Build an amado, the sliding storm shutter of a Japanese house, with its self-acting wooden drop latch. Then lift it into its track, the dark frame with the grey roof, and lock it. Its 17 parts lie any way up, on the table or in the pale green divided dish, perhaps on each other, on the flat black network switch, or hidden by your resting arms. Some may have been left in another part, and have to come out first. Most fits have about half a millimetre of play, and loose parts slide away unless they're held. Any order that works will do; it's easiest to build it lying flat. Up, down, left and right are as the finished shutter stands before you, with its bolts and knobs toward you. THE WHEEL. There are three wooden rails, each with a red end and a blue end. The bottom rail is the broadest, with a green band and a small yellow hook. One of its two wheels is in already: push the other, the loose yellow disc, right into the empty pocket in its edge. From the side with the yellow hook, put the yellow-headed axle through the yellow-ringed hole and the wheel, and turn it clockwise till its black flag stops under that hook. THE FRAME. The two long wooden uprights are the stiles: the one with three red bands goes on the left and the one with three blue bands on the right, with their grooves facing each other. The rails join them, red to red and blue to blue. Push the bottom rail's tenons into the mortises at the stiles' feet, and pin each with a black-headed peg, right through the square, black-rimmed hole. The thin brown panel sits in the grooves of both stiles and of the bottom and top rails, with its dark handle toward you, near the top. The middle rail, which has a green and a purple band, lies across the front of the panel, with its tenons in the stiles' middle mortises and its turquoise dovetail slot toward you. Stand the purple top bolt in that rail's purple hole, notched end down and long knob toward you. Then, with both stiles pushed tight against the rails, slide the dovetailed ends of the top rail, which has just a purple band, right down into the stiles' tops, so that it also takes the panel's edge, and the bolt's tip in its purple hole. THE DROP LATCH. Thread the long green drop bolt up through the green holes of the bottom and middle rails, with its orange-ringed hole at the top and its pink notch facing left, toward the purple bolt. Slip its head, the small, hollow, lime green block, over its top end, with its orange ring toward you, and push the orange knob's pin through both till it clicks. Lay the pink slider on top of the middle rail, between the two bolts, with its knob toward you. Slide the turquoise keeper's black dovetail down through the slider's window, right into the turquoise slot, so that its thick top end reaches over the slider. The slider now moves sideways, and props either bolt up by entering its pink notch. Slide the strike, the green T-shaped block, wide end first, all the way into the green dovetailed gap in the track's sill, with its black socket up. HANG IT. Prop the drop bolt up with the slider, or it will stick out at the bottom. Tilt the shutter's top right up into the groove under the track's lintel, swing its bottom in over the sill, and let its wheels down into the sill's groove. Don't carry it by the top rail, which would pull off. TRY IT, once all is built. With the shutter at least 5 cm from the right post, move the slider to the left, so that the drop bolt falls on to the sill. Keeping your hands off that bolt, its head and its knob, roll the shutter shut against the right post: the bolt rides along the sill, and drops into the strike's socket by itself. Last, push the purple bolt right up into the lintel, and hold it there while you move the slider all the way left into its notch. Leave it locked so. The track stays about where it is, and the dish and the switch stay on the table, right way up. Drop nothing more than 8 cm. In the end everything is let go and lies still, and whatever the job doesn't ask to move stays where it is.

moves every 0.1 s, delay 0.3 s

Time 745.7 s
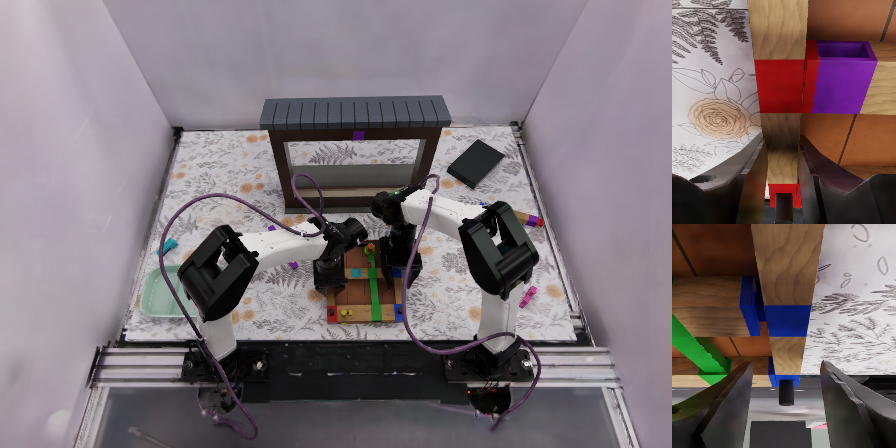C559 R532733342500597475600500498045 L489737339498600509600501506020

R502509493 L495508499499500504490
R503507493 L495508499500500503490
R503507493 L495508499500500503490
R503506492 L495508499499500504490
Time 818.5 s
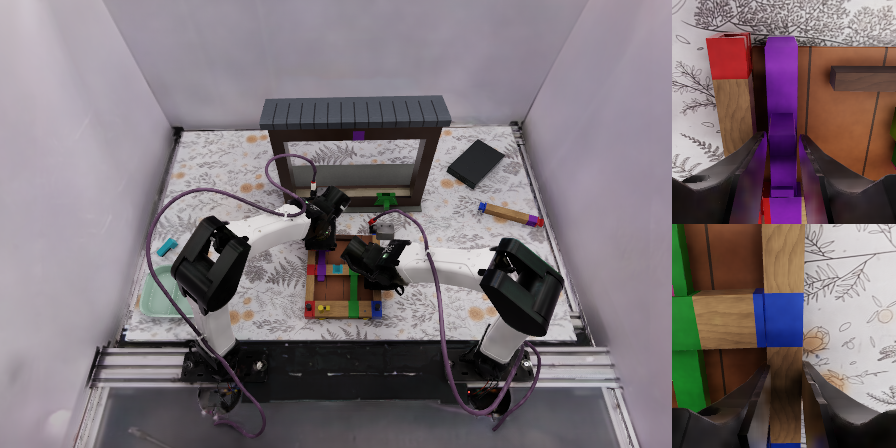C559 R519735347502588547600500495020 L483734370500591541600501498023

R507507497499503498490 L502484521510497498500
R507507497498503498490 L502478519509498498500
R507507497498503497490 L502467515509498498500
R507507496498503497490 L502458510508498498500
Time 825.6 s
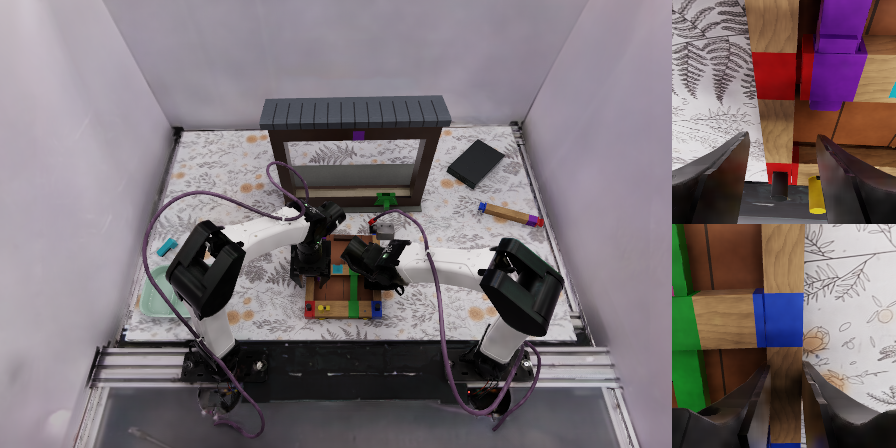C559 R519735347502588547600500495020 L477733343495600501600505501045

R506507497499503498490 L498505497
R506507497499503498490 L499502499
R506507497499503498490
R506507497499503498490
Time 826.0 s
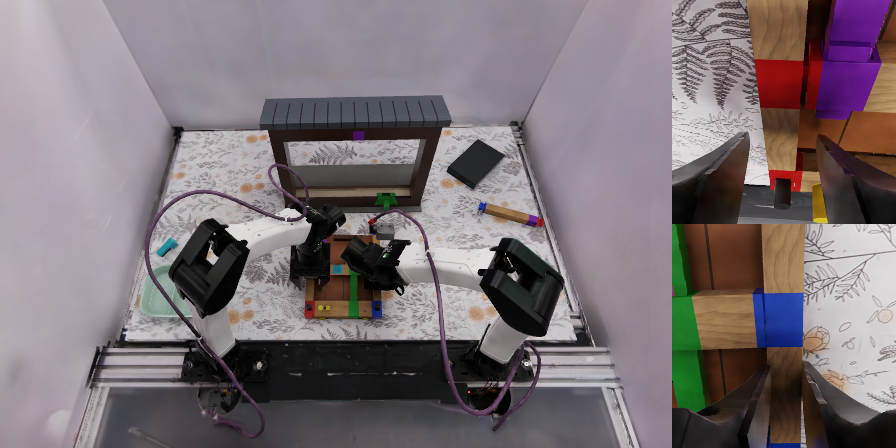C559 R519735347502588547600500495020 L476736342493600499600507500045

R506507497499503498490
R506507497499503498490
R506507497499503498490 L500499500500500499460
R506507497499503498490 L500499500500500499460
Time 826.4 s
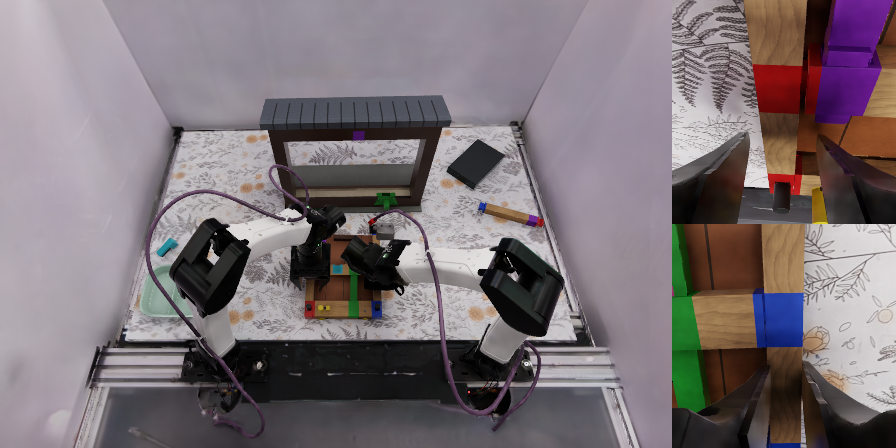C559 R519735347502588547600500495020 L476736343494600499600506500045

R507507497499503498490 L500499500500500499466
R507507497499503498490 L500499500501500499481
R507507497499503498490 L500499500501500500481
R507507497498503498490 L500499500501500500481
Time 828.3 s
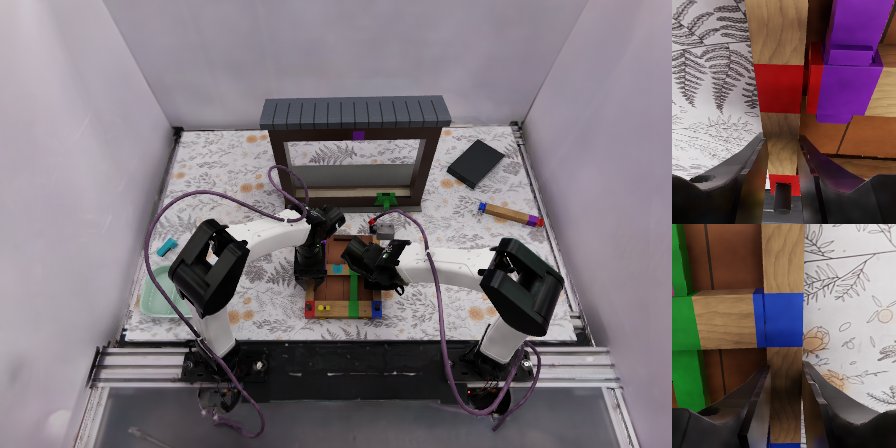C559 R519735347502588547600500495020 L476736342495600500600505500020

R462490502501494515490 L531497512504501485490
R453486502502493520490 L539495515505501481490
R444482504503493524490 L546493518506501478490
R446482506503493523490 L545493517506501478490
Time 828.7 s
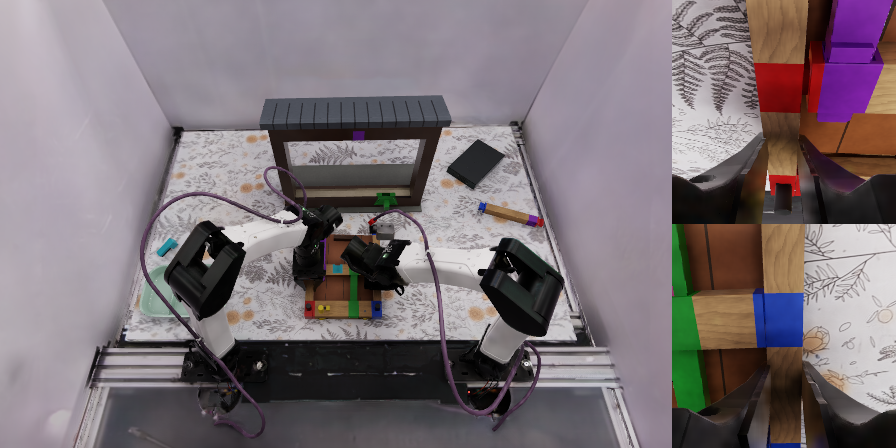C559 R519735347502588547600500495020 L476736342497600501600503500020

R447482507503494523490 L544493516506500479490
R447482507503495523490 L544493517506500479490
R447482506503495523490 L544493517505500479490
R457486504502496519490 L536495515504500483490
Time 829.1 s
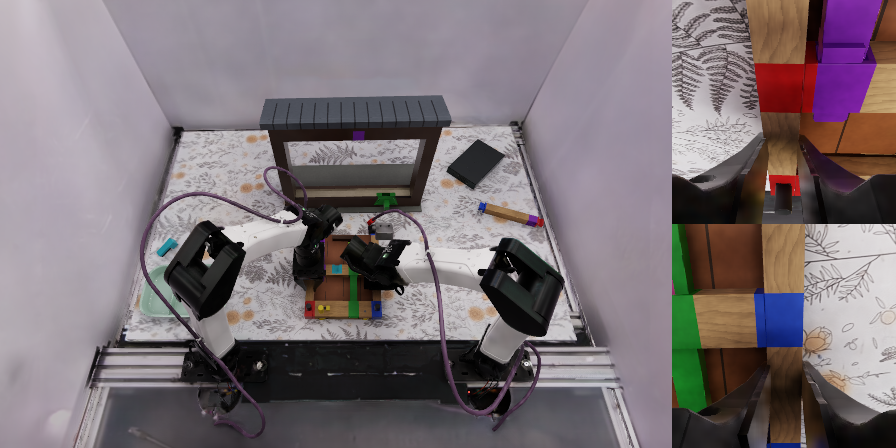C559 R519735347501589546600500497020 L476736342498600501600502500020

R465490503501497515490 L529497513504499486490
R466491503501497514490 L528498513504499486490
R472493502500497512490 L524499511503499488490
R477495501500498509490 L520499510503499490490
R481496500500498508490 L517500509502499492490
R484498499499498506490 L514501508502499493490
R485498499499498506490 L514501508502499493490
R487499499499498505490 L512501507502499494490
R490500497499498503490 L510501506501499495490
R493501497499498502490 L508502505501499496490
R495501496498498501490 L506502504501499497490
R496502496 L505502504
R495502495 L505502504
R495502495 L505502504
R495502495 L505502504
R495502495 L505502504
R495502495 L505502504
R495502495 L505502504
R495502495 L505502504
R495502495 L505502504
R499503495498497499490 L502503503501499497490
R504505495497497498490 L499503501502498496490
R490501497498496504490 L510501505503499491490
R476498499499495510490 L522500509504499487490
R462491502500494516490 L532496512504500485490
R449484505502493522490 L542493515505500480490
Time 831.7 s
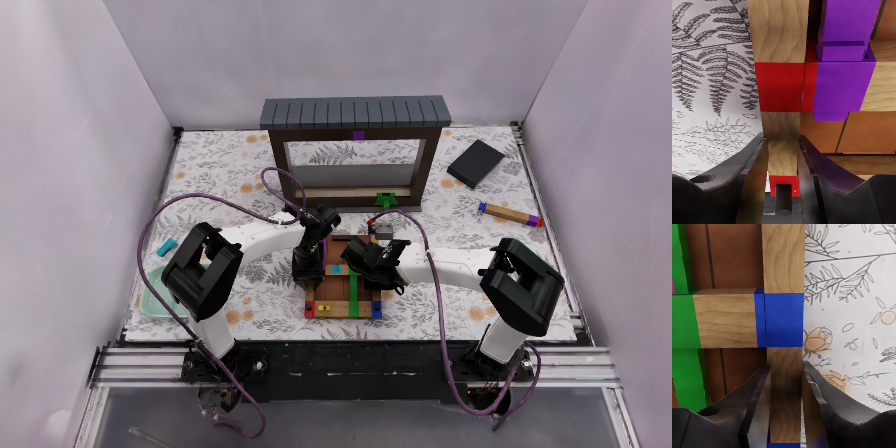C559 R519735347501589546600500497020 L476736342500600502600500500020

R447482506503493524490 L544492516505500479490
R434475507504492530490 L554487520506501474490
R436475508504493529490 L554488520506501475490
R436475508504493529490 L553488520506501475490
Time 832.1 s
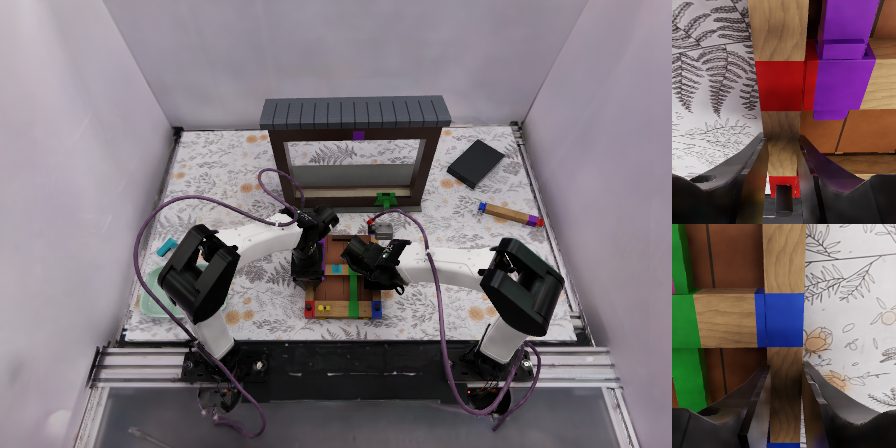C559 R519735347501589546600500498020 L476736342501600503600499500020

R436475508504493529490 L553488520506501475490
R436475508504493529490 L553488520506501475490
R436475508504493529490 L553488520506501475490
R436475508504493529490 L553488520506501475490
R436475508504493529490 L553488520506501475490
R436475508504493529490 L553488520506501475490
R437467508505493530490 L553481520506500474490
R438459508505494531490 L552473520507500473490
R438459508505494531490 L552474520507500473490
R438460508505494531490 L552474519506500474490
R438460508505494531490 L552474519507500474490
R438460508506494531490 L552474520507500474490
R438460507506494531490 L552474520507500474490
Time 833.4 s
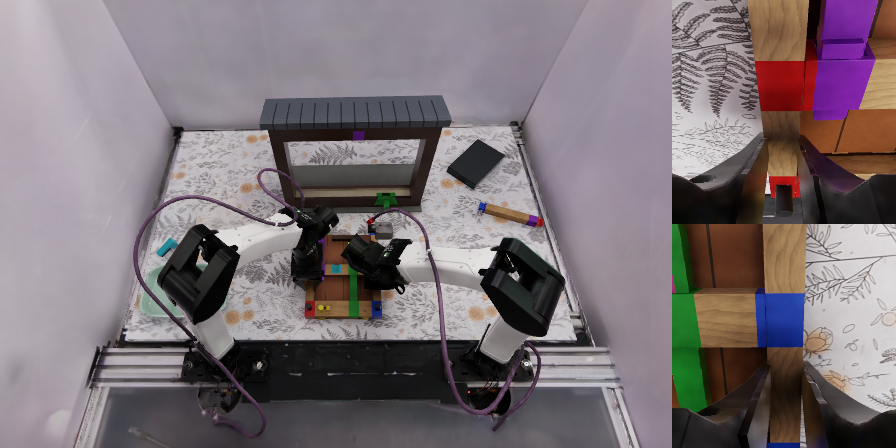C559 R519735347500589546600501499020 L476736342502600503600498500020

R438461508506494530490 L552475520507500474490
R437461508506494530490 L552475520507500474490
R437460508506494530490 L552475520507500474490
R437460508506494530490 L552475520507500474490
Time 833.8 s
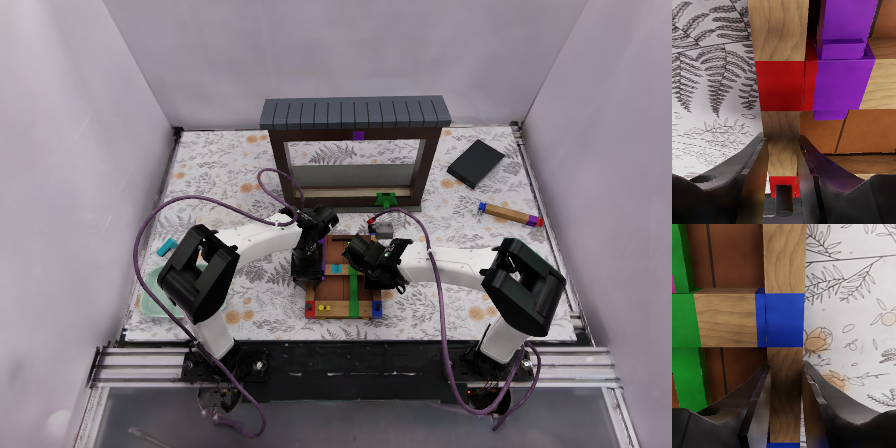C559 R519735347500589545600501499020 L476736342502600503600498500020

R437460508506494530490 L552475520507500474490
R437461508506494530490 L552475520507500474490
R437461508506494530490 L552475520507500474490
R437460508506494530490 L552475520507500474490
R500500500500500500490 L500500500500500500490
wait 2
R496498498 L502499500
R496498498 L502499501
R492491498500499503490 L505491502501500498490
R489483498501498505490 L508484503501500497490
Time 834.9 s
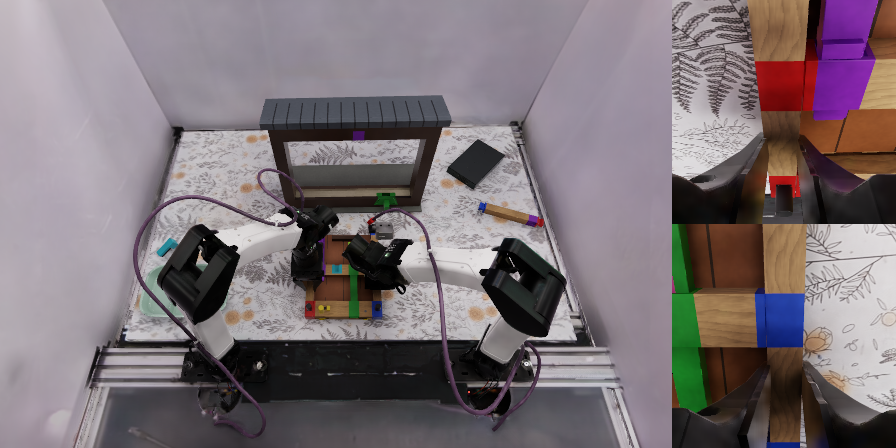C559 R519735346500589545600501499020 L476736342502600503600498500020

R491483493501499505490 L509483497501500497490
R493483488501499506490 L511483491502500497490
R494483482501499506490 L513484485502499497490
R495485480501499506490 L514486483502499496490
R494486486502499505490 L511488488502499496490
R492489491503499505490 L510492493503499496490
R492491495503499505490 L510494497503499496490
R492493497504499505490 L511496499503499496490
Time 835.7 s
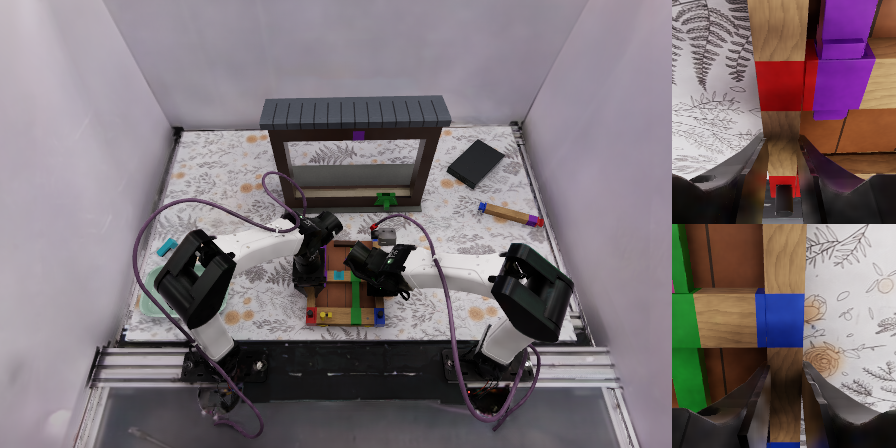C559 R520734341499590543600501499020 L477735337501600502600499500020

R492495499504500505490 L511498502503499496490
R492497501503500505490 L510499504503500496490
R491498501503500505490 L510501504503500496490
R491500501503499505490 L510502504503499496490
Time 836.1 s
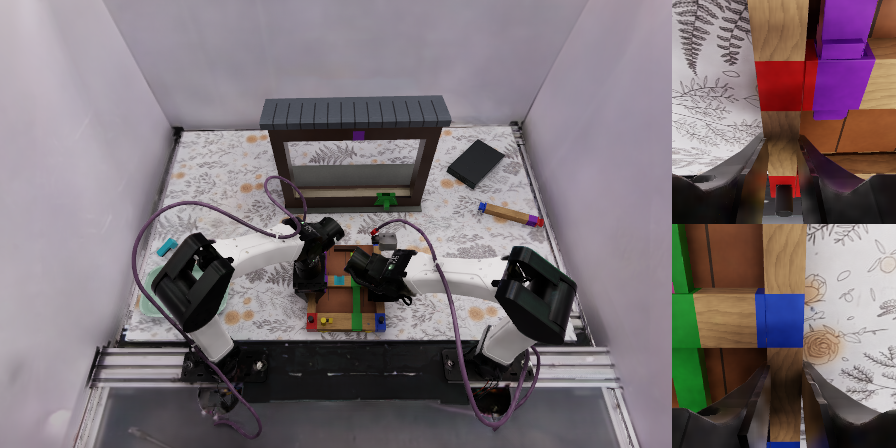C559 R520735338499590543600501499020 L478735334501600501600499500020

R491502501502499505490 L510503504502499496490
R491502501502499505490 L510502504502499496490
R491502501502499504490 L510502504502499496490
R491502501502499504490 L510502504502500496490
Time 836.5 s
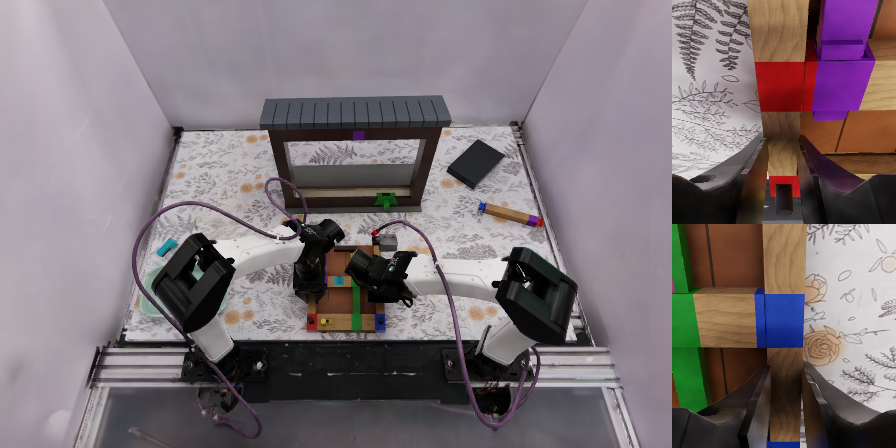C559 R520735338499590544600502499020 L478736334501600502600499500020

R491502501502499504490 L510502504502499496490
R491502501502499504490 L510502504502499496490
R491502501502499504490 L510502504502499496490
R491502501502499504490 L510502504502499496490
R491502501502499504490 L510502504502499496490
R494499501501499503490 L510502504502499496490
R496495501501499502490 L510502504502499496490
R496495501501499502528 L510502504502499496490
R496496501501499502528 L510502504502499496490
R496496501501499502527 L510502504502499496490
R496495502 L510502504502499496490
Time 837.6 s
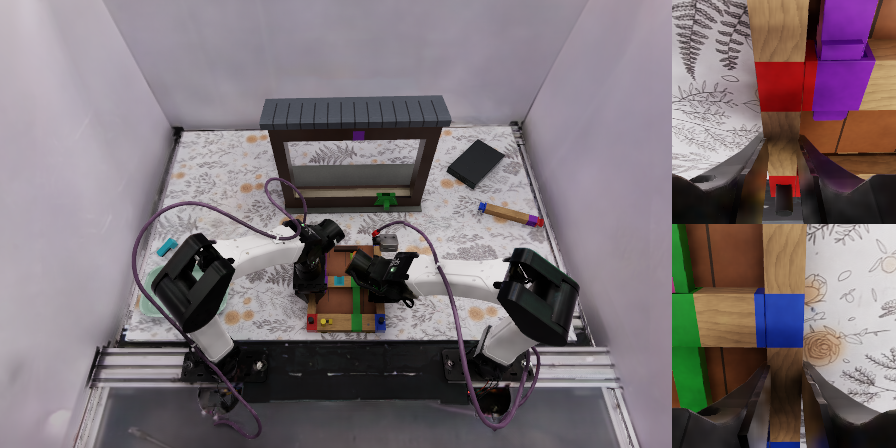C559 R520735338498590545600503499020 L478736334501600502600499500020

R496495503 L510502504502499496490
R496494503 L510502504502499496490
R496494503 L510502504502499496490
R496495503 L510502504502499496490
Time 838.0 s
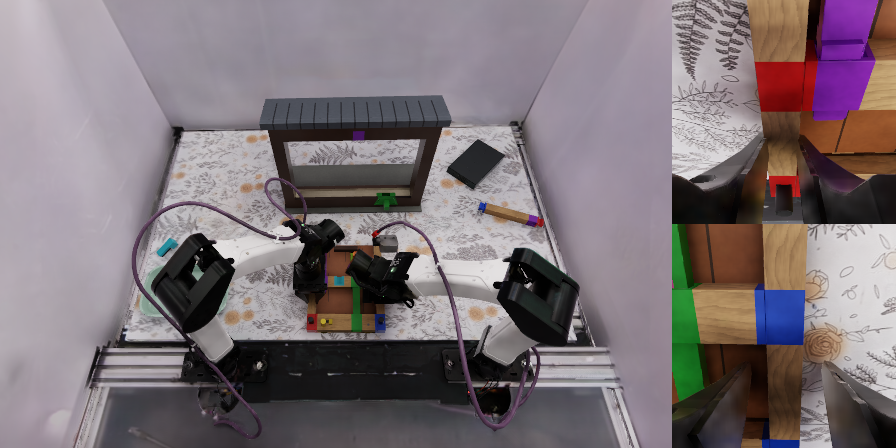C559 R520735338497590543600503499047 L478736334501600502600499500020

R496495503 L510502504502499496490
R496495503 L510502504502499496490
R496495503 L510502504502499496490
R496495503 L510502504502500496490
R497495503 L510502504502499496490
R498496503 L510502504502499496490
R498497503 L510502504502499496490
R499492501 L510502504502500496490
R500485499 L510502504502499496490
R505474499500503500500 L510502504502499496490
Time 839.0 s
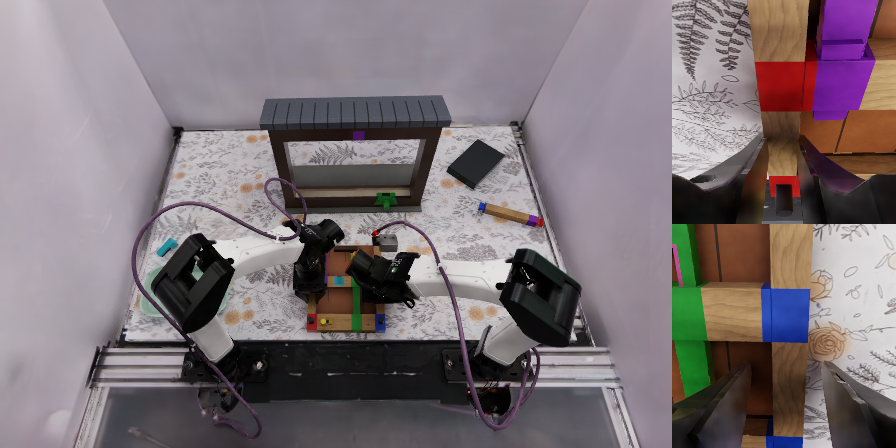C559 R520735338496590544600505499047 L478736334501600503600499500020

R513465500499506499500 L510502504502499496490
R536467515496519498500 L506500503501500498490
R556473530493531498500 L501498502500500499490
R574483543491541498500 L501498502500500499528
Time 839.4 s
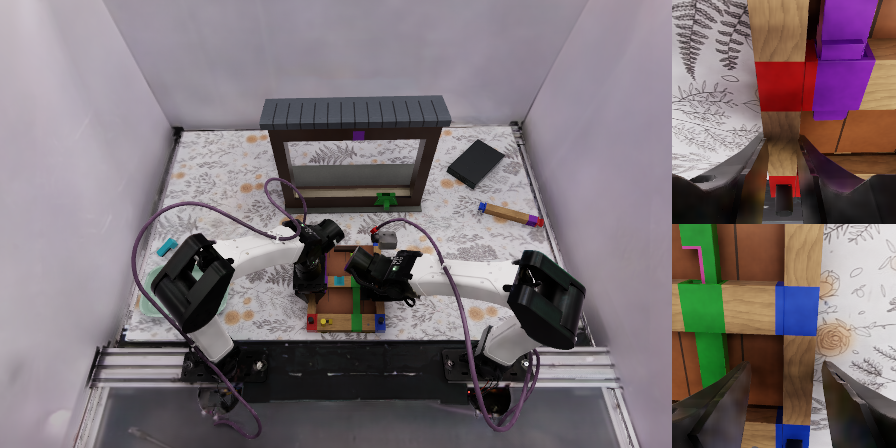C559 R518730338494589546600507500047 L478736334501600503600499500020

R579489543489543499500 L502498502500500499528
R574492539488542501500 L502498501500500499526
R568493537488542504500 L502498502
R565497537488542505500 L501498502
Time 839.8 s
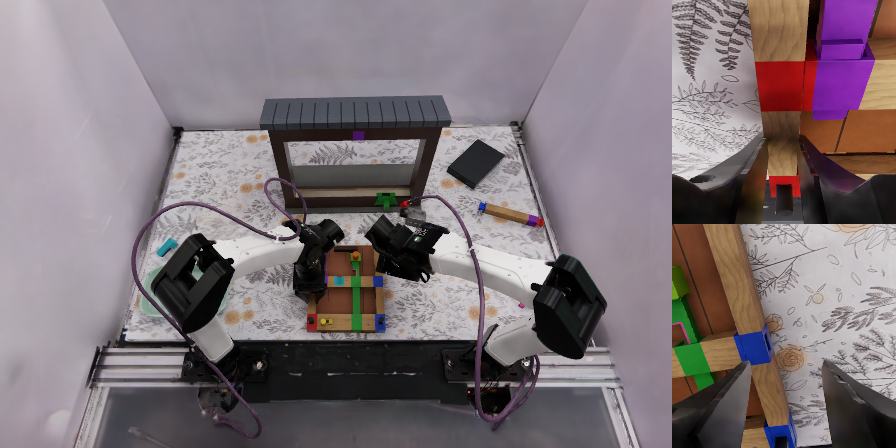C559 R532719350506589545595509471047 L478736334501600502600499500032

R563505537487542506500 L501498502
R563512536487543506500 L501498502
R562514537488544507500 L501498502
R560516538489544508500 L501498502
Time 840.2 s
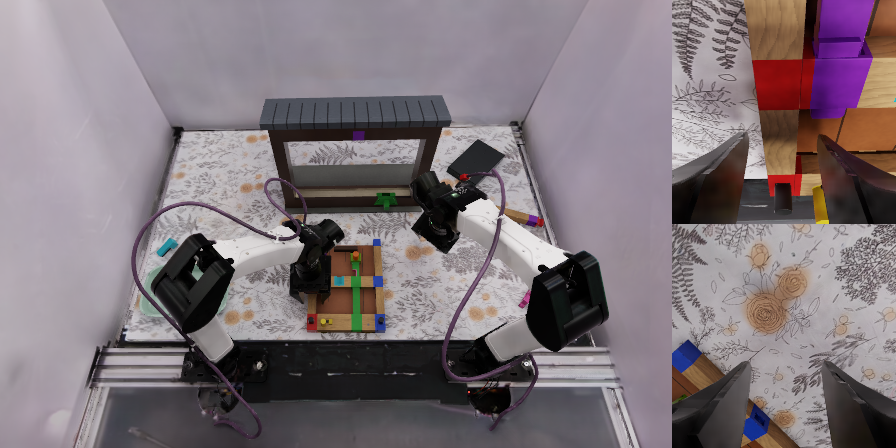C559 R555714366521591536572510431047 L478736334502600502600498500047

R559518538490545509500 L501498502
R558522537490545510500 L501492502
R557525535491546510500 L501486502
R556529534491546511500 L501474502502500500500
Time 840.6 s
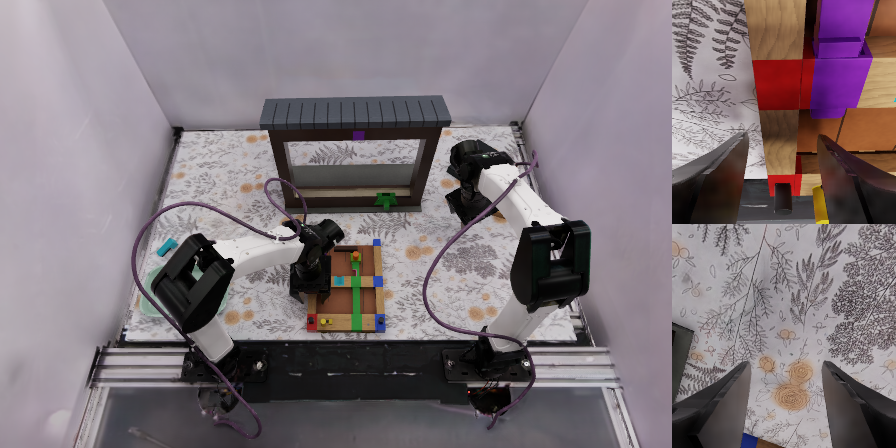C559 R576715382530593520535509407047 L478736334502600502600498500047

R555532532491547511500 L500464501503500500500
R534528516491534509500 L498465497516500504500
R514522499491522508500 L496471492527500508500
R496516483490511507500 L495482488538498508500
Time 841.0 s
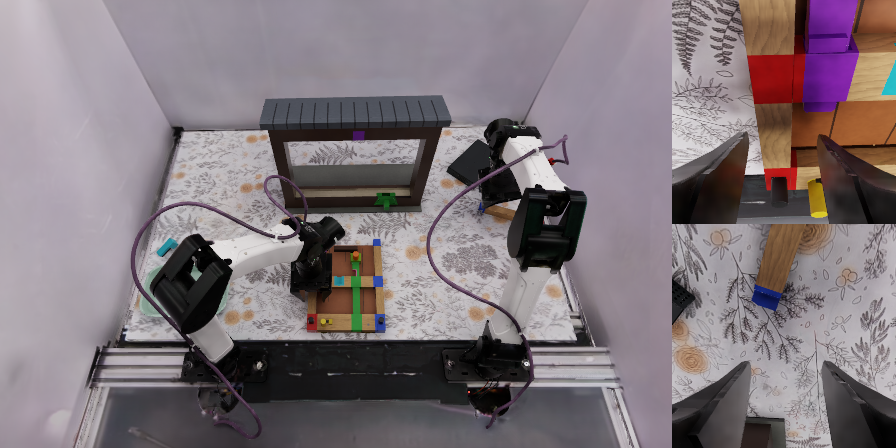C559 R596719399530595506491510401047 L479733335503600503600497500047

R489509484492505507500 L491492490544495506500
R490508488494503506500 L487501501534492504500
R491509490494502506500 L492501513524491502500
R493508492495502505500 L497499519514491500500
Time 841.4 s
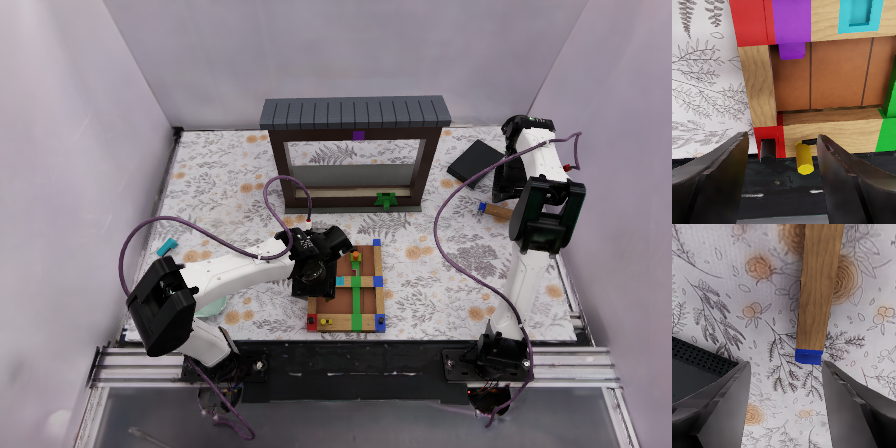C559 R605723404528596498469507405047 L481723330503596526600498494047

R495508494496501503500 L497501516509493501500
R497507496497501502500 L497503511506495501500
R499505498 L496503509505496502500
R500503499 L496504507504497502500
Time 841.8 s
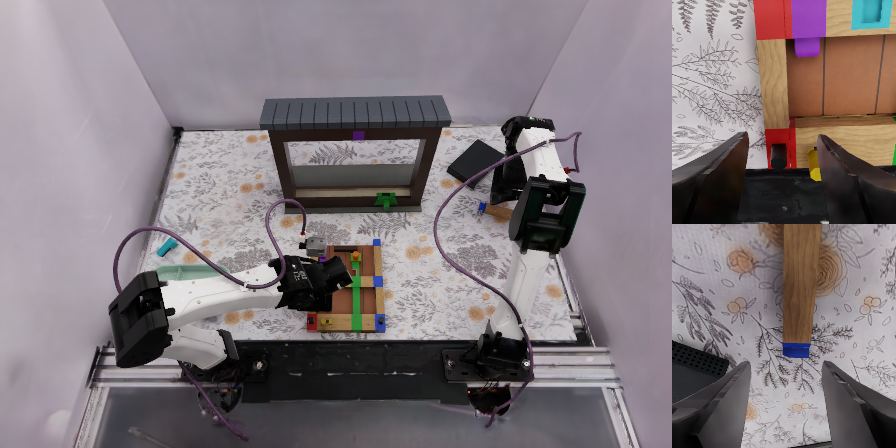C559 R603724402524597494466503406047 L479723329501589545600501496047

L496504504502498502500
L497502502
hold
hold
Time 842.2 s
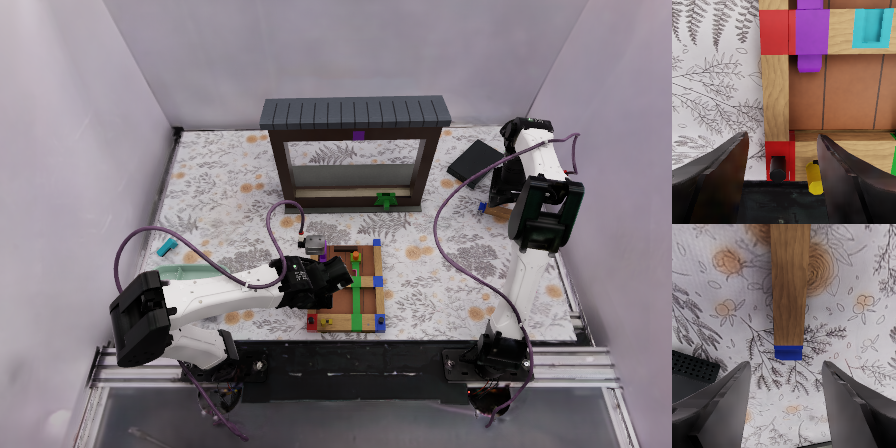C559 R603725401522597492466500406047 L479723332499587550600501500047

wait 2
R503508499
R505515498
R506520497500500499500
R506516498
R505512501
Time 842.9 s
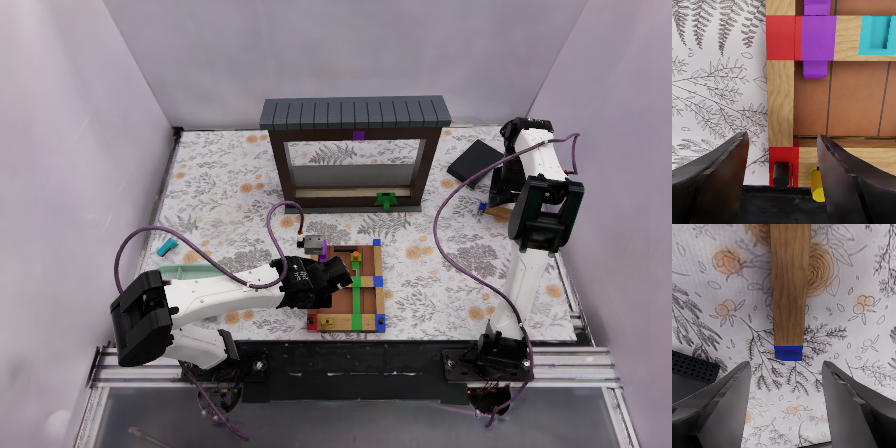C559 R603726401522597492466500406047 L478723332498586550600502501047

R506510501
R506512499
R506512499
R507511499
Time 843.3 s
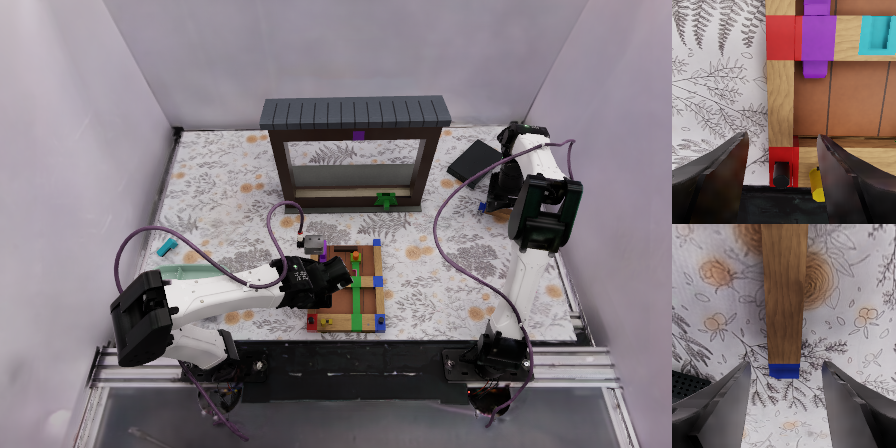C559 R602731400522597491466499406047 L478723332498586550600502501047

R507511500
R507511499
R507508499
R507506498
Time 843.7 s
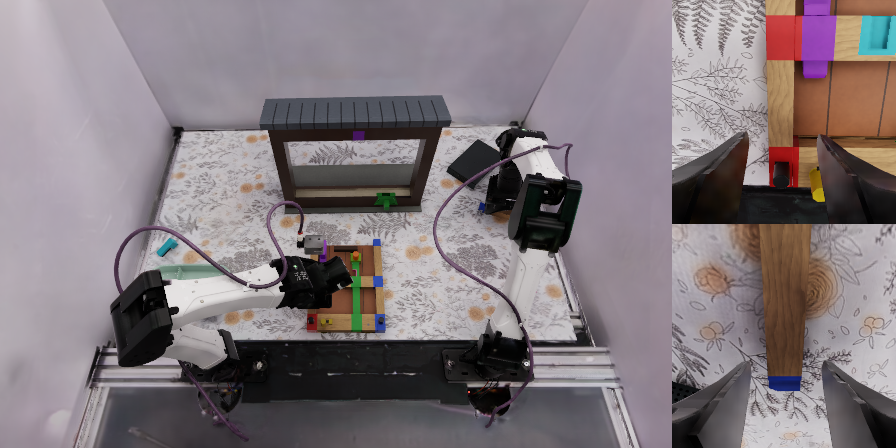C559 R602733400522597491466500406047 L478723332498586550600502501047

R507506497
R507506496
R506505496
R504502498
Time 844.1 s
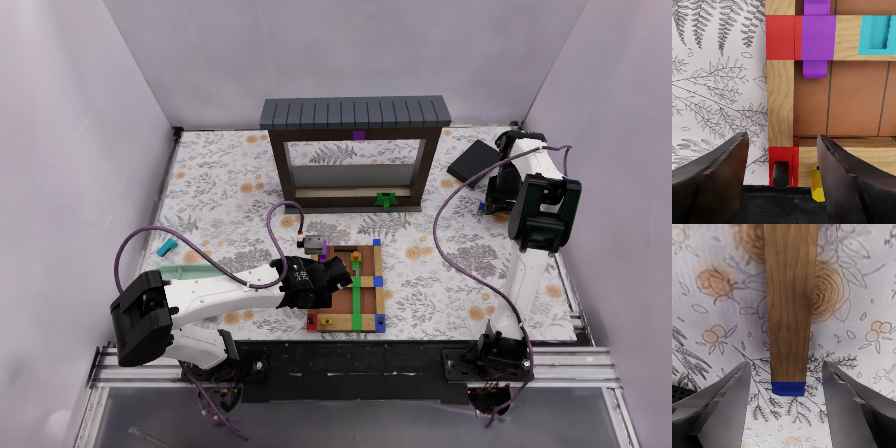C559 R603734401522597493466501406047 L478723332498587550600502501047

hold
hold
hold
hold
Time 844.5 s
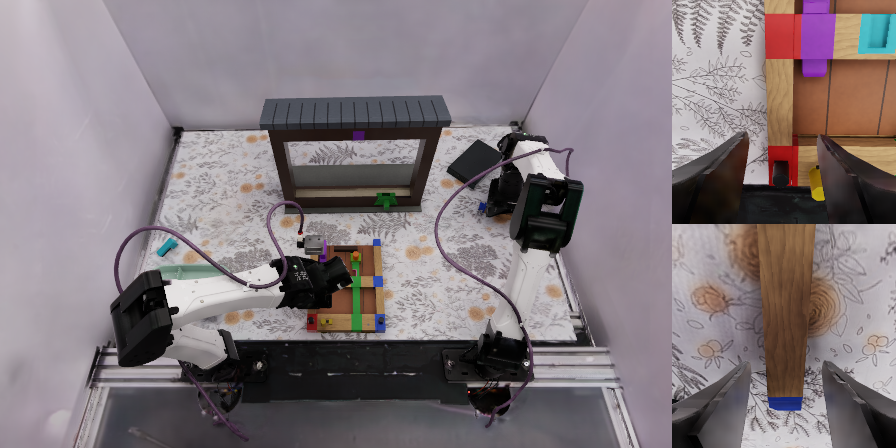C559 R604736400522597492466500406047 L478723332498587550600502501047

L500508502
L500515504
L500520505
L501518505
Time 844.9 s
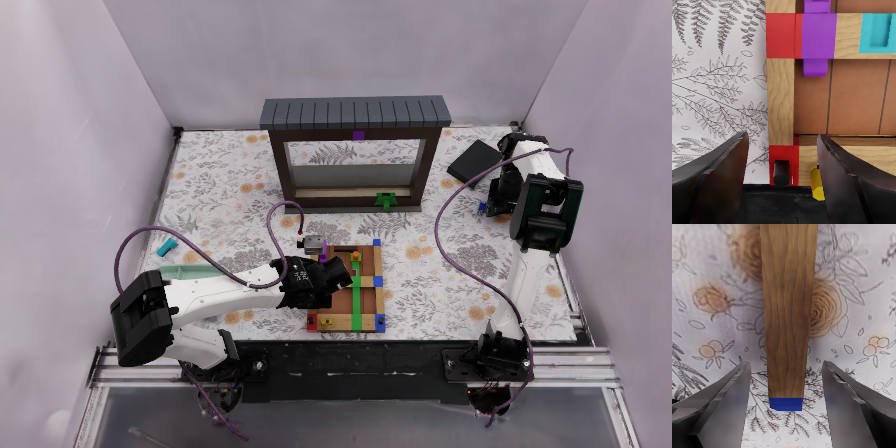C559 R604736400523597492466500406047 L478723332498587550600502501047

L504516506
L505514506
L505514506
L504515505
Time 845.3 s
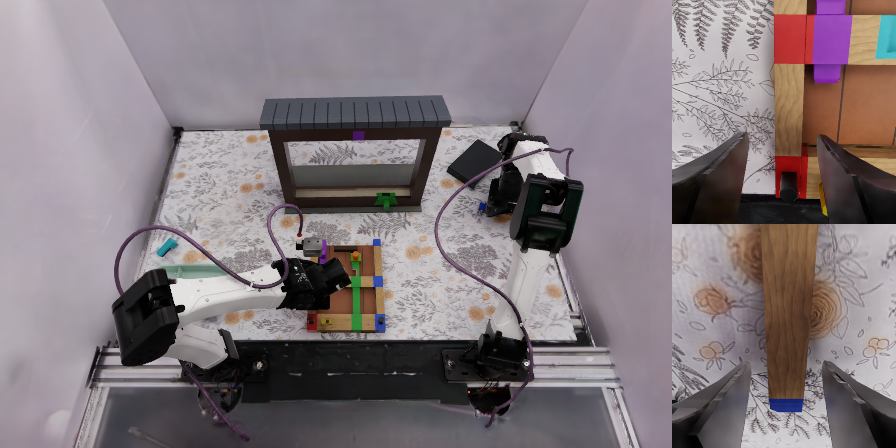C559 R604736400523597492466500406047 L477727333497587549600503501047

L504514505
L504514505
L503512504
L503510503
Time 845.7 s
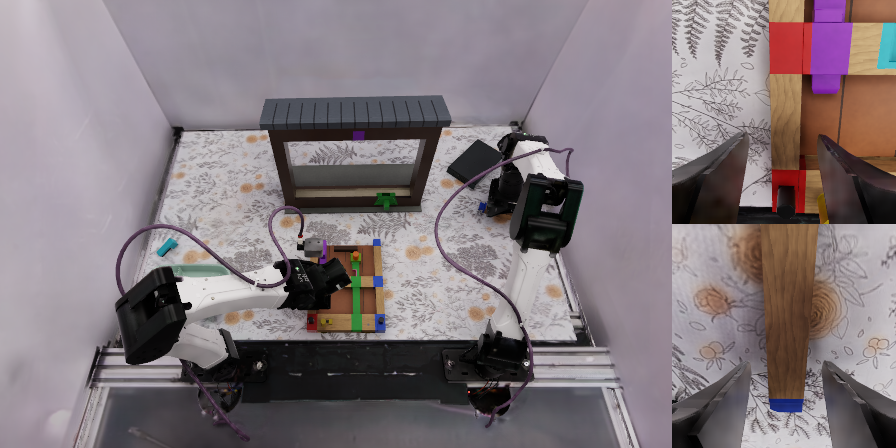C559 R604736400523597492466500406047 L477730334497587549600503501047

L503507503
L503505502
L502505502
L502505501
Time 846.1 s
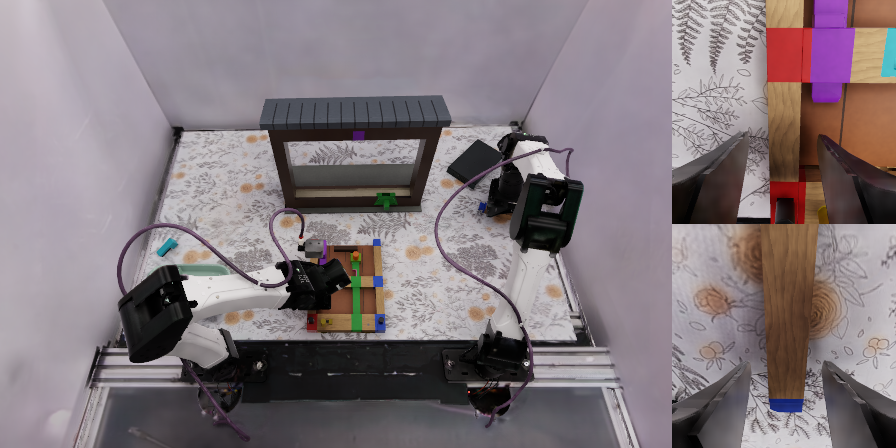C559 R604736400523597492466500406047 L477732334497587549600503501047

L502505501
L501505501
L501503501
hold
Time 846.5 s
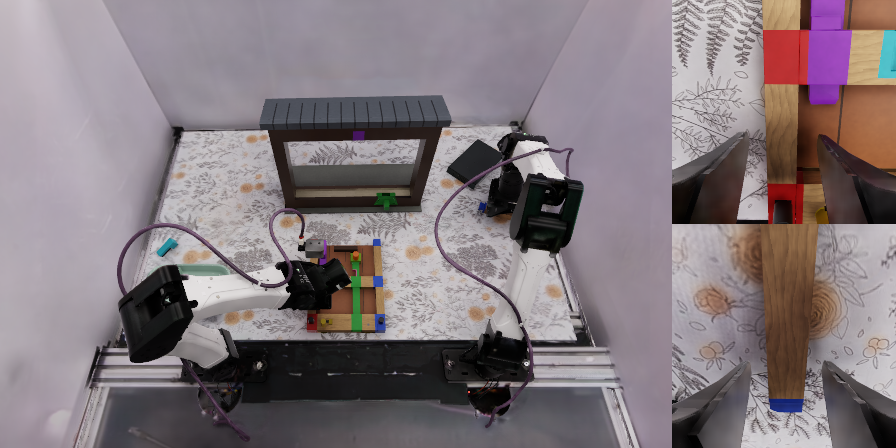C559 R604736400523597492466500406047 L478733335498587550600502501047

hold
hold
hold
hold
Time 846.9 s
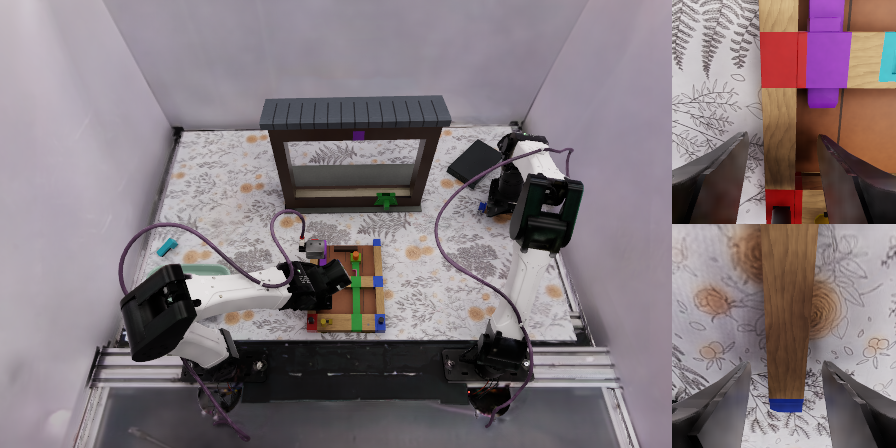C559 R604736400523597492466500406047 L478734335498587550600502501047

R501499499499500499500
R502498499
R502498499
R503499500
R502499502500500499460
R502499502500500499460
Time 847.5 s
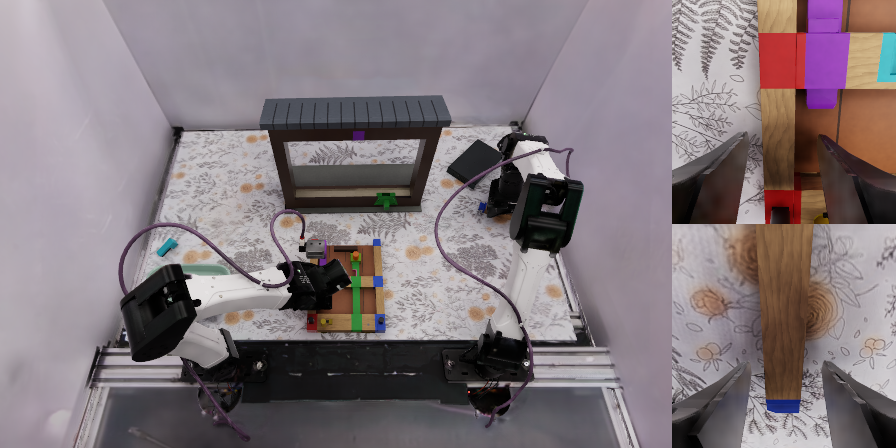C559 R604736399523597491466499406047 L478734335498587550600502501047

R501498502500500499463
R502499503500500499479
R502499503501500499479
R502500502500500499479
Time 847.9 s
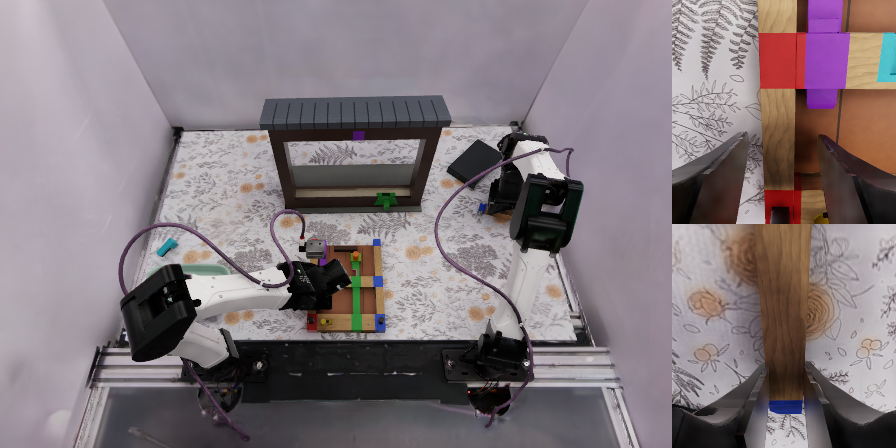C559 R605735399523597490466499406022 L478734335498587550600502501047

R501501500
hold
hold
hold
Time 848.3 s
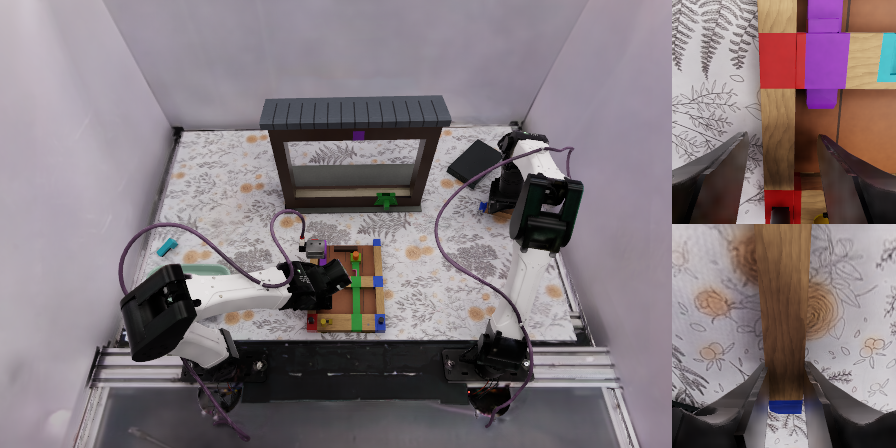C559 R605735399524597491466499406022 L478734335498587550600502501047

hold
L499500500500500501500
L498501499
L498501499
hold
L498500500500500501460
L498500500500500501460
L498500500500500501465
L500500500500499501481
